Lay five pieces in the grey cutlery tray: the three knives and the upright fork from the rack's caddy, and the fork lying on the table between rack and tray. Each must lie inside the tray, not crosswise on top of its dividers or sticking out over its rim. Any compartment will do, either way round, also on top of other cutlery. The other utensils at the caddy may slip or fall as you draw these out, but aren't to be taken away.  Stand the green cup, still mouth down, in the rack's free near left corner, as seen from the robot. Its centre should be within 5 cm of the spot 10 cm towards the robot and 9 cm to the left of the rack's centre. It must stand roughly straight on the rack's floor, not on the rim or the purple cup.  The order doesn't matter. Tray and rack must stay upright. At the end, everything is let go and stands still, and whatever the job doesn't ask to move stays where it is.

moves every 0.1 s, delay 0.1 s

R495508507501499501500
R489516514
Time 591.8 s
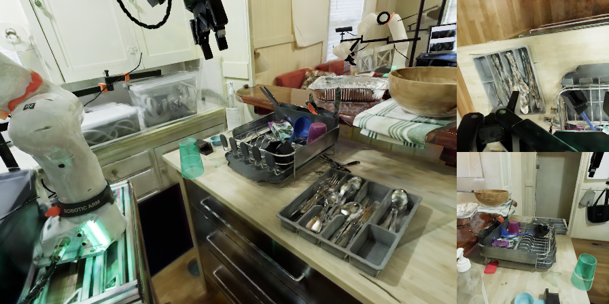C527 R489520409519596481455526585084e366462372

R483525523502498503500
R478530530503497503500
R476532533504497503500
R476533533505498503500
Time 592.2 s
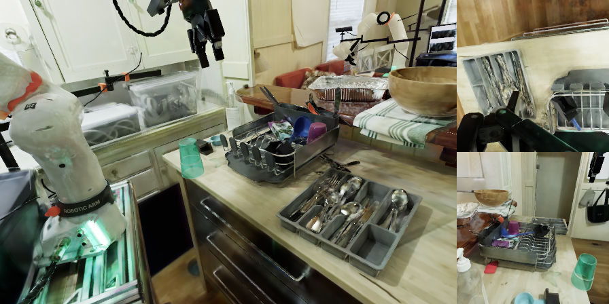C527 R485526415517597482451524584084e366462372

R475533532505498502500
R475532531505498502500
R474532531505498502500
R474532531505498503500
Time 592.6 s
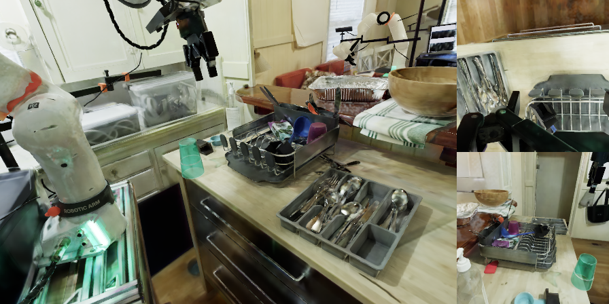C527 R478538425514598486447520583084e367462371

R474532531505499503500
R474532531505499503500
R475532532504498503500
R476533532504498503500
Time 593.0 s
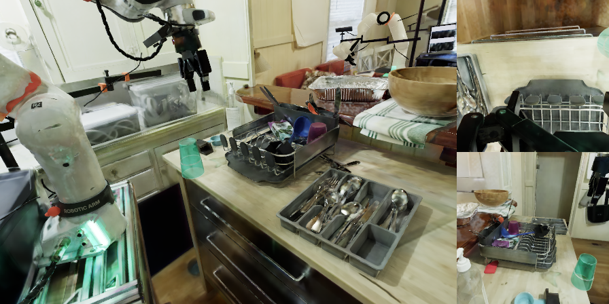C527 R471547433511599489444515582084e367462370

R476533532504498503500
R476534532504499504500
R476533532504499504500
R476533533504499504500
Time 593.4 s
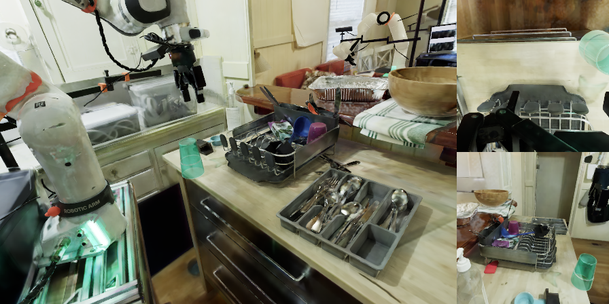C527 R464557442508599492441511580084e370461371

R476533533504499504500
R476533533504499504500
R477535532504499504500
R477536531504499504500
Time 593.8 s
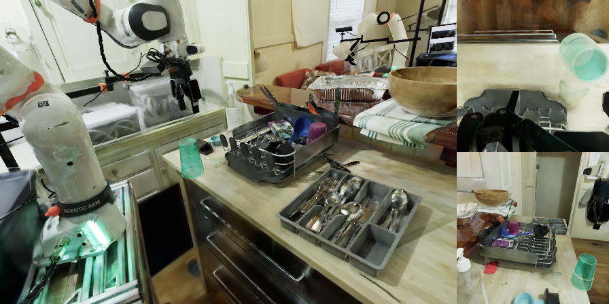C527 R457567451505600496438506578084e375459373

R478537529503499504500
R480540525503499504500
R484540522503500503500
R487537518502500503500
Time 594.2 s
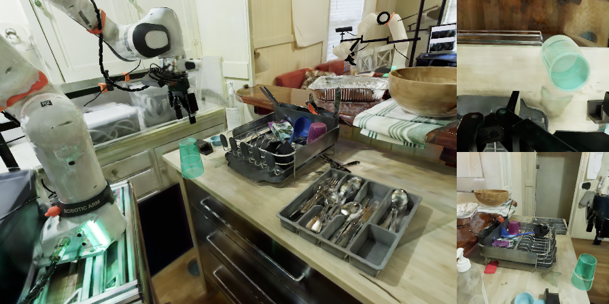C527 R452578458502600498436503577084e381458378

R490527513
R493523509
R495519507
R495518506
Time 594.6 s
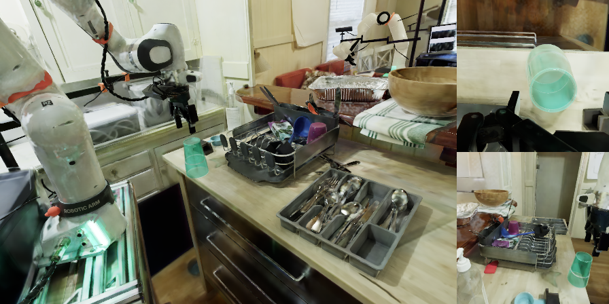C527 R450586460500600498435502576084e387457383

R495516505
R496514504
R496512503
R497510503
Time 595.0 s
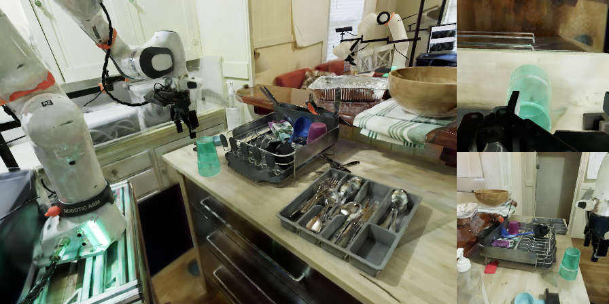C527 R450591461500600499435501576084e390456386

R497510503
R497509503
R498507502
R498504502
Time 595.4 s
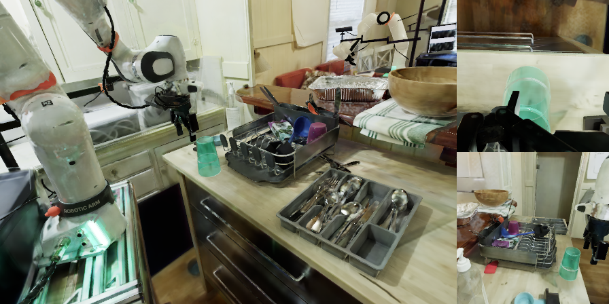C527 R449593462500600499435501576084e391456387

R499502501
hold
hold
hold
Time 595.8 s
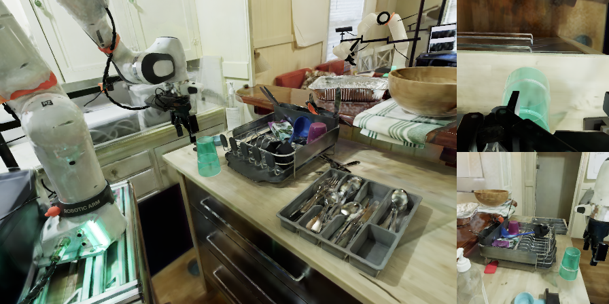C527 R449594462499600499436500576084e392456388

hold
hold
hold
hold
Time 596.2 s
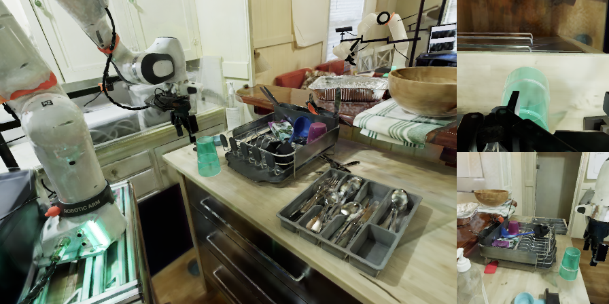C527 R449594462500600499436500577084e392456388

hold
R514499500
R525499501
R533499501
R535500503
R533501504
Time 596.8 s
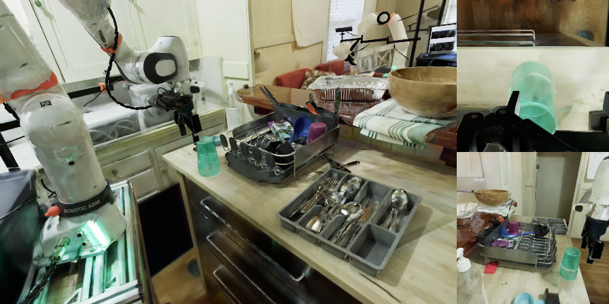C527 R455593462501600500438501579084e394456389

R529502504500497501500
R525502503500497501500
R522502503499497501500
R519501502499497501500
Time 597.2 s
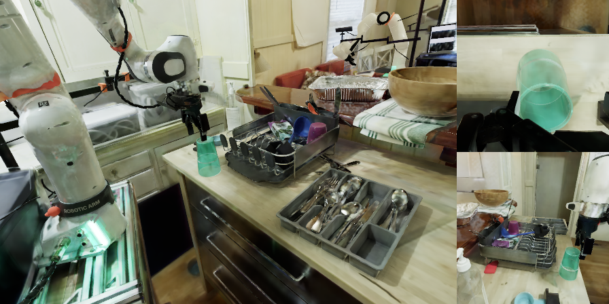C527 R460593462501600501439500579084e398457391

R518501502499497501500
R518501501499497501500
R518500501499497501500
R515500500499497501500
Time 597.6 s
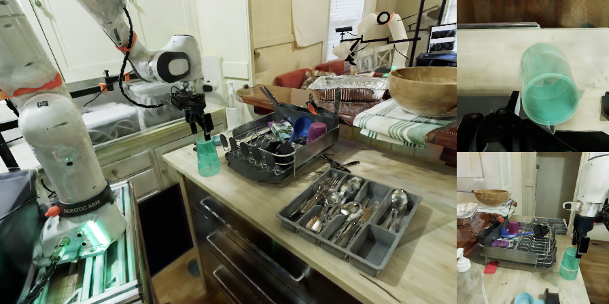C527 R463594463501600501439500579084e400457392

R512500500499496501500
R509501499499496501500
R508501499499497501500
R508500499499497501500
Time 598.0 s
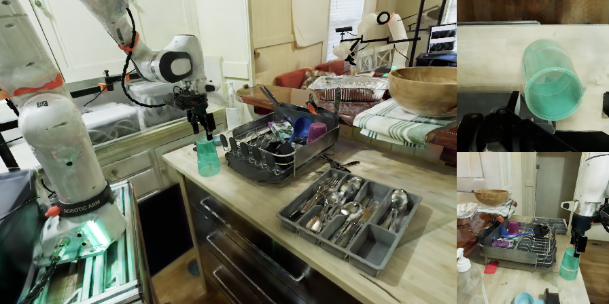C527 R464594463500600501438499579084e401457393

R508500499499497500500
R507500499
R504501499
hold
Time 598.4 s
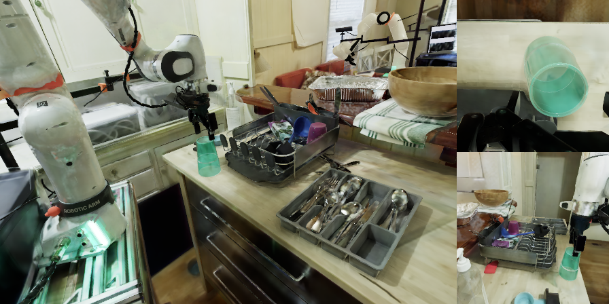C527 R467594463501600501437500577084e402457393

hold
hold
R499498499
R499498499
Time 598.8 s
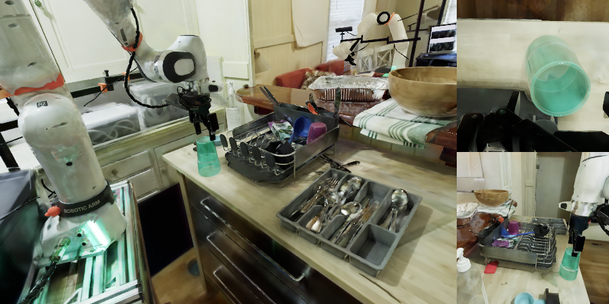C527 R467594463500600500436500577084e402457393

R499498499
R499499499
hold
hold
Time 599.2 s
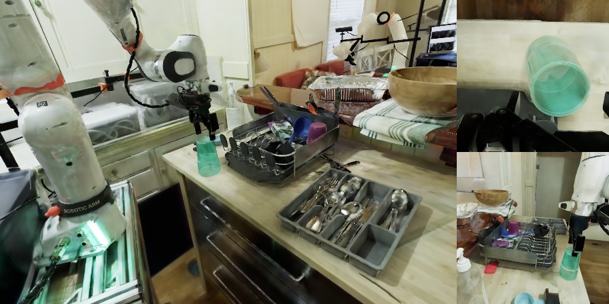C527 R467594463500600500436500577084e403457393

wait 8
R500505500
R500511500
R500518501
R501523502
R502527503
R503529505
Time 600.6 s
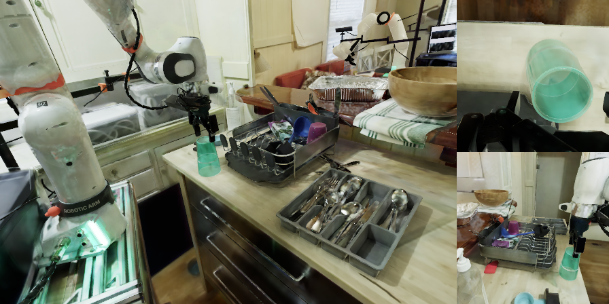C527 R466597462500600499435501576084e404457394

R503523505
R503517505
R503511505501502500460
R503508506501502499460
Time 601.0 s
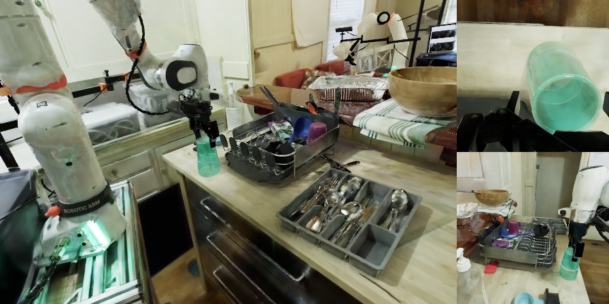C527 R466601462499600498435501576081e407458396

R503506506502502499460
R503506506501501499460
R501506505501501500460
R501506504501501500460
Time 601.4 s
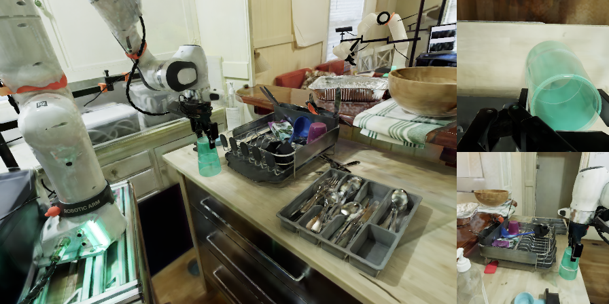C527 R467601462500600499436501577068e408458397

R501506504501501500460
R500506503
R500506503
R500506503
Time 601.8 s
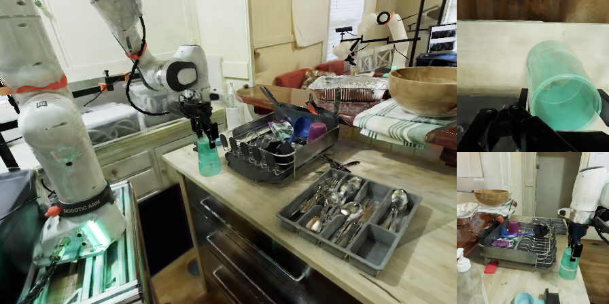C527 R467601463501600499436501577068e408458397

R500506503
R500497503
R500488503
R500466503
R499445502
R497426500
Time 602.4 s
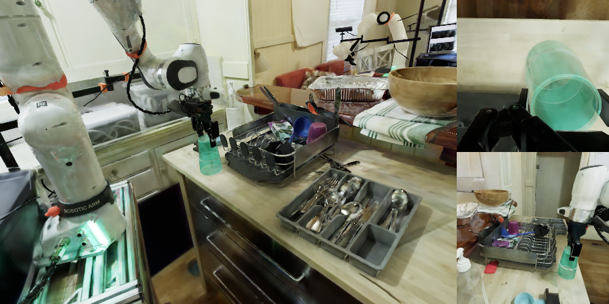C527 R468597464501600499437501577068e405458395

R494415499
R492412498
R490414497501498502490
R501424503501498503490
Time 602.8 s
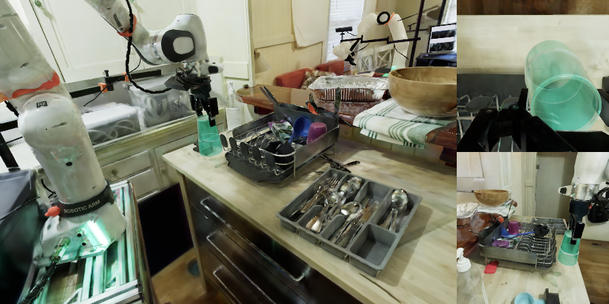C527 R470574464503600498438503578068e394456388

R513433510502497504490
R525456517502497504490
R533476521501497505490
R538491522500498505490
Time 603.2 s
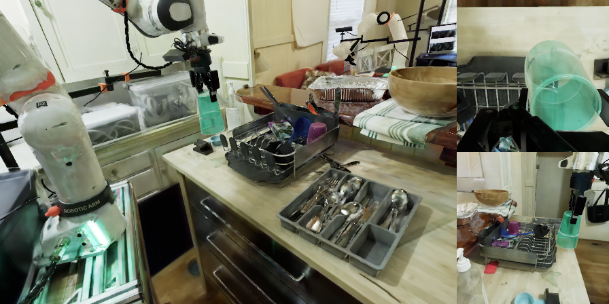C527 R476557467505600500438503579068e392456386

R542500524499497505490
R545501525499497505490
R545500525499497505490
R545501525499497504490
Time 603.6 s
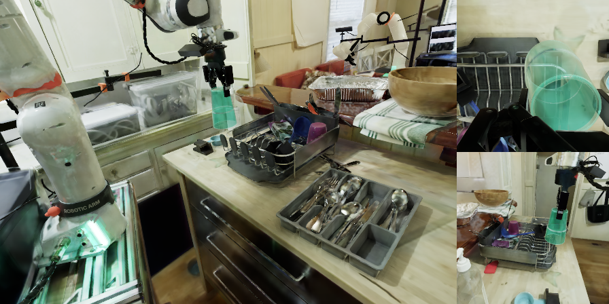C527 R486557472504600501439502579068e401457391

R544502524499497504490
R541503523499496504490
R530502518499496504490
R519509512499496503490
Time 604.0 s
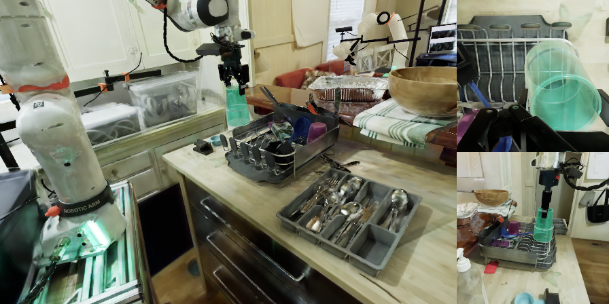C527 R501559479503600501439501579068e413460398

R509513508499497503490
R504516505499497503490
R502514504499497502490
R503512505500497501490
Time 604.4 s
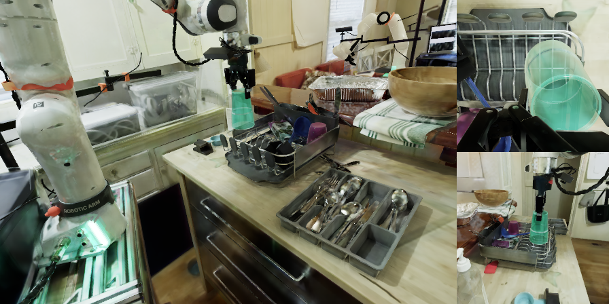C527 R503564479500600499438501579068e418462401

R504510505
R503508505
R503508505
R503508504
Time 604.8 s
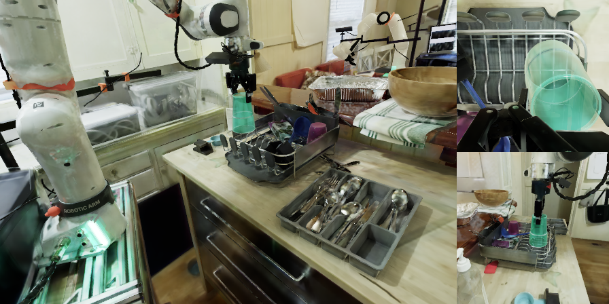C527 R503567480500600499438501578068e420462402

R502508504
R502505503
R501502503
R500500503
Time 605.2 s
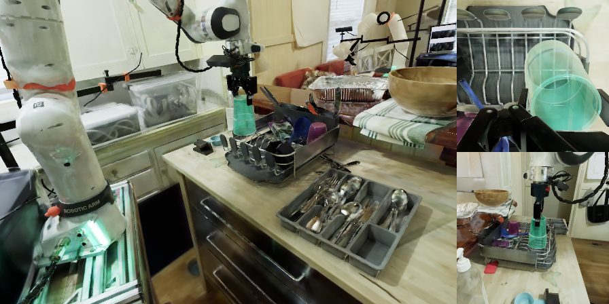C527 R504569480500600499438501578068e421463403

R500499502
R500499502
R500499502
R500499502
R500499502
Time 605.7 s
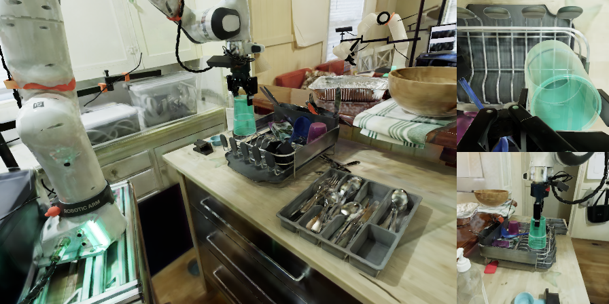C527 R504569481500600499437501578068e421463403

R499499502
R499499502
R499499502
hold
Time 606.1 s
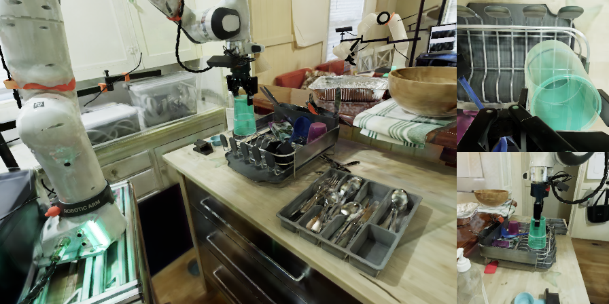C527 R504569481500600499436501577068e421463403

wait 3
R499507500
R498513500
R498520500
R498526500
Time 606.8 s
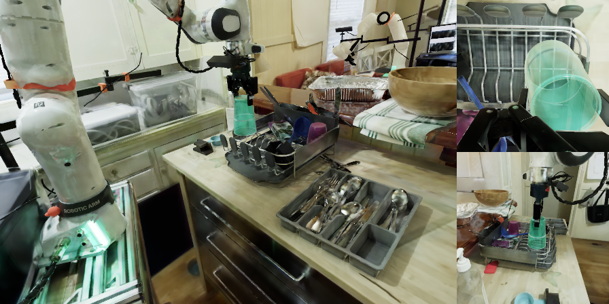C527 R504571481500600500436500577068e422463403

R498530499
R497531498
R497522498
R497520497
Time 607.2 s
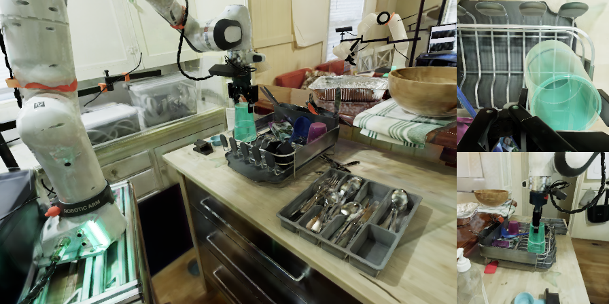C527 R504579481499600500436499577068e425465405

R497517497
R497513496
R496513495
R496512495
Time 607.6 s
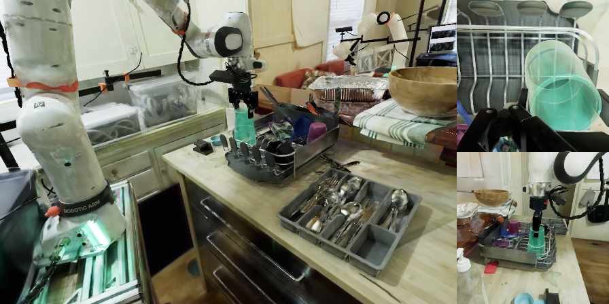C527 R504582481499600500436499577068e426466406

R496512495
R496511495
R496511495
R496511495
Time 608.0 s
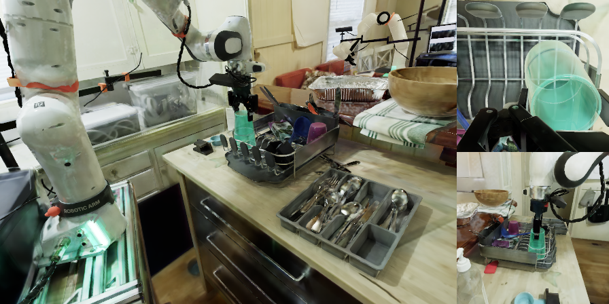C527 R503585481499600500436499577068e426466406

R496511495
R497508495
R497506496
R498506496
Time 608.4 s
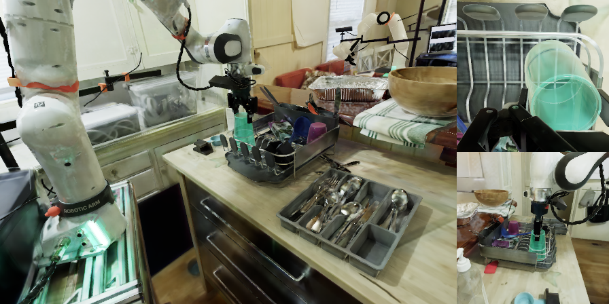C527 R503586481499600500436499577068e427466406

R498506496
R498506496
R498506496
R498505496
R498505496
R497505495
R496505494
R496505494499500498517
R496505494499500499517
R496505495499500499517
R497504495499500499511
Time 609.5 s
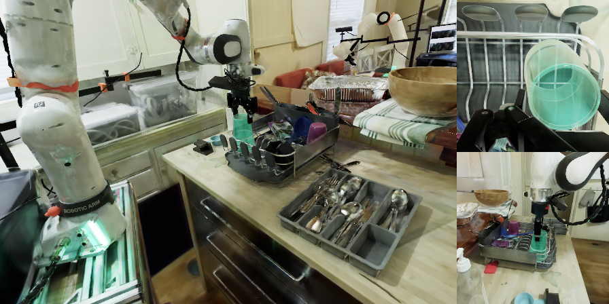C527 R502587480499600501436499577082e427466406

R498502496
R499501497
R499499497
R499498498
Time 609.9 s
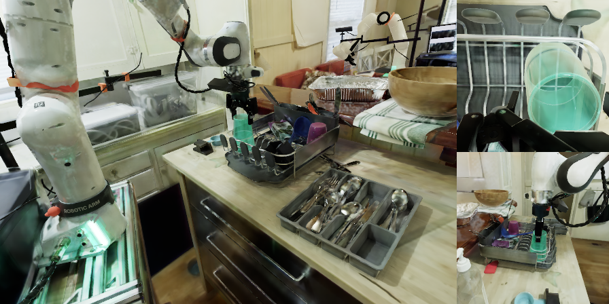C527 R502588480499600500436500576084e426466406

R499498499
R499497499
R499498499
R499498499
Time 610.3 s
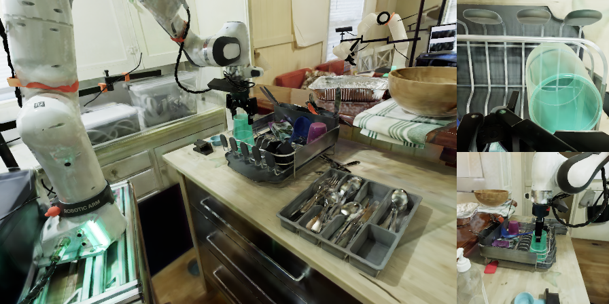C527 R502588479500600500436500577084e426466406

R499485500
R499473500
R502465508500498494500
R503461515500496489500
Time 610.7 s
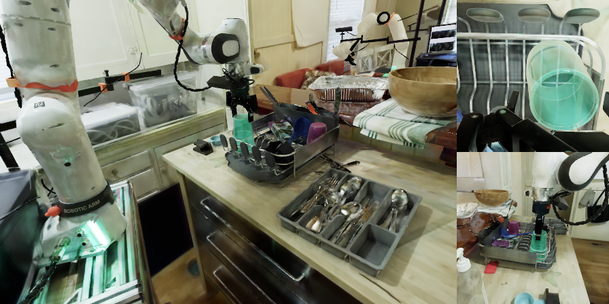C527 R503583480503600501436501577084e424464405

R505470525501494483460
R506481533502493479460
R508493536502492477460
R508499536502492477462
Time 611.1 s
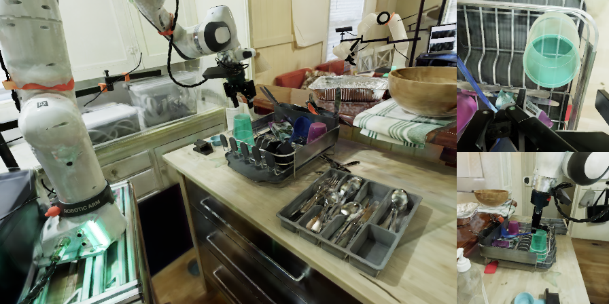C527 R506574488524597503433514572063e419463404

R510501535503492476471
R513501536503492476480
R515502537503492476489
R516502538503492476500
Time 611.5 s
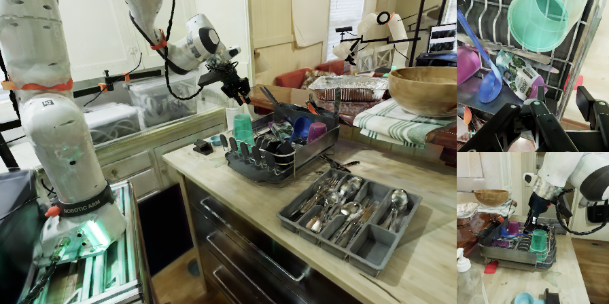C527 R508572499549587509433531567033e418463406

R517503540503492476500
R519502542503492476500
R521500545503492476500
R523500547503492475500
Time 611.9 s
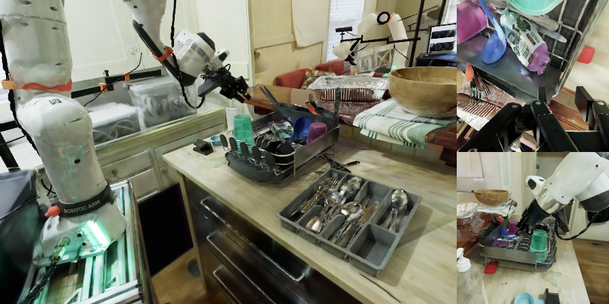C527 R510571508569571517437546562033e419465411

R524500547503492475500
R525500547502493474500
R525500548502493473500
R525500548503493473500
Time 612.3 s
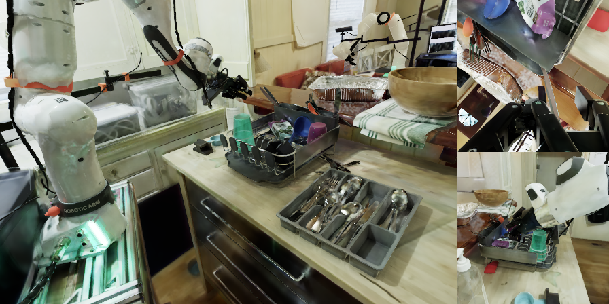C527 R514569519582550527445560558033e421469418

R531503546503494476500
R535507542502496481500
R537509536501497485500
R532509528500499490500
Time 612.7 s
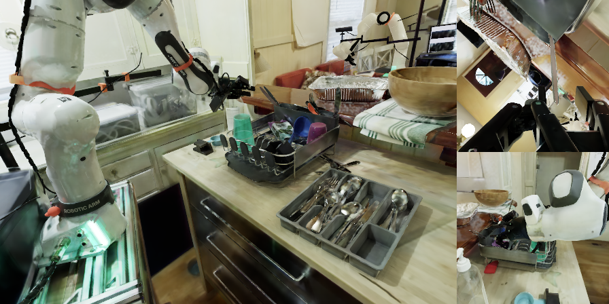C527 R519568530589531534454569556033e423474425

R529510522500500494500
R527510518500501496500
R525509515500501497500
R524510513
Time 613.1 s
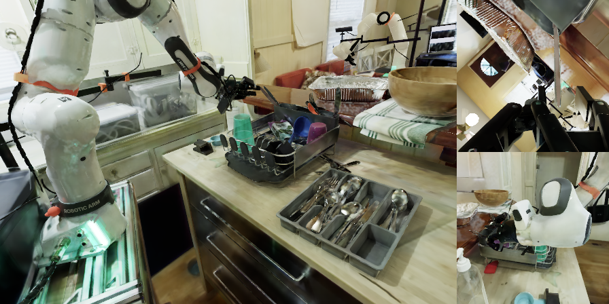C527 R525569534590527534457570557033e426479430

R522511511
R521512510
R520512509
R520512509
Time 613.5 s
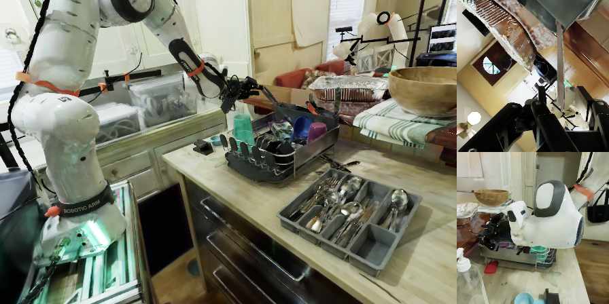C527 R528569535590526534458571557033e428481431

R519512508
R516512507
R513511506
R511511506
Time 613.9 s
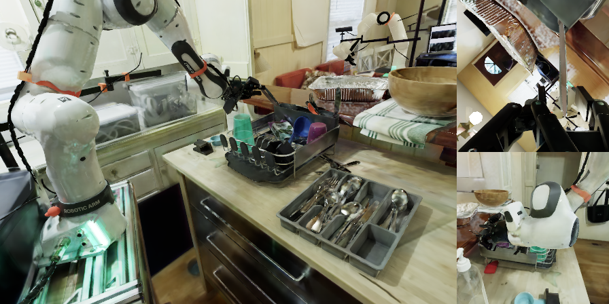C527 R530570536591525534459571558033e429483433

R510510505
R509510504
R506508503
R503504503
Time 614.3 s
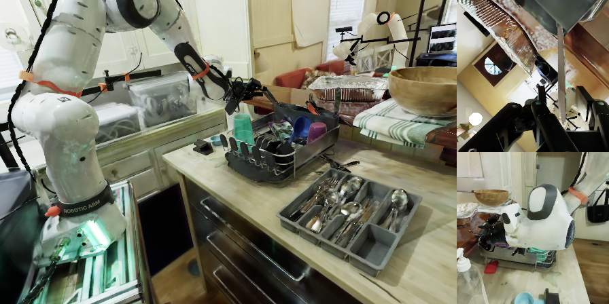C527 R533572537591526533459571558033e430484434

R500500502
R498498502
R498498500
R498499499
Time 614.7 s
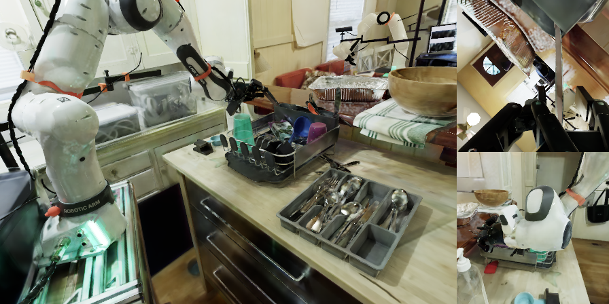C527 R533573538590526534458571557033e431485434

R499499497
R499499497
R499499497
R499499497
R498499498
R498499498
R498499498
R499499497
R499499497
R499499497
R499499498
R499499498
hold
